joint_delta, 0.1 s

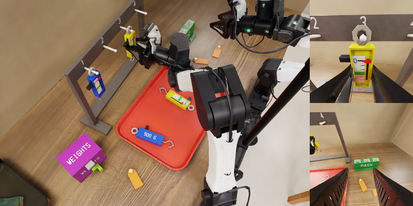R joints -5 29 28 -19 2 0, 263 -277 244, 93 -12 -35, -12 -99 1, 55. L joints -45 118 67 52 -49 1, 469 -33 232, 100 8 1, 8 -100 1, 36. Camera 110 415 794, 26 -44 -86, -86 -51 0

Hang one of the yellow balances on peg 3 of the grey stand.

R500500500500500500501 L510512516489513501489
